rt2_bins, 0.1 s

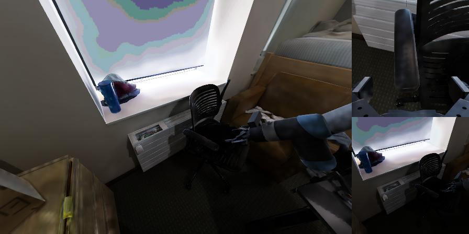R 422 522 45, 53 41 -74, 61 -79 -1, 85. Camera 119 874 488, 74 -15 -65, -18 -98 2

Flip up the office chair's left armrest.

0 127 130 128 128 128 128 0
